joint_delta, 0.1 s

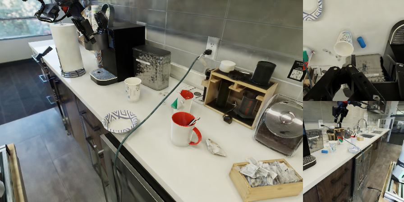R joints 4 -19 19 -125 -5 128 24, 517 198 328, 37 -2 -93, 1 100 -2, 53. Camera 239 -579 513, 53 66 -53, 79 -62 2

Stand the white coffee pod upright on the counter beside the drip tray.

R505538533542477527529501
